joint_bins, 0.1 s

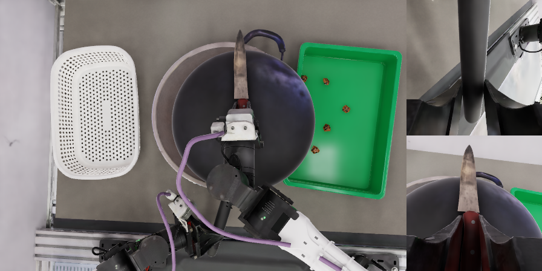R joints 54 101 75 8 53 7, 390 0 228, 98 -1 -21, 2 -99 13, 22. L joints -56 38 10 -1 12 -49, 91 64 85, 30 -82 -48, -38 -56 73, 28. Camera 301 3 857, 4 12 -99, 2 -99 -12

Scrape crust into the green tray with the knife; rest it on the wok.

128 128 128 128 127 129 36 128 128 128 128 128 128 0
